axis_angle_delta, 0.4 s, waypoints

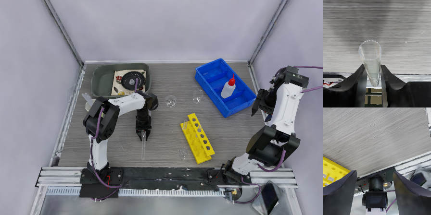R 229 -427 207, 14 -7 -99, -46 -89 0, 54. L 192 111 27, -30 2 -95, 1 -100 -3, 18. Camera -171 -10 951, 51 3 -86, 1 -100 -2

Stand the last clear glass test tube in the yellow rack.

right position: 0.0 0.0 0.0; rotation: -0.80 0.31 -0.51 0.1; gripper: 5.4
left position: 0.2 0.0 1.9; rotation: -0.55 -0.83 0.02 1.7; gripper: 0.0
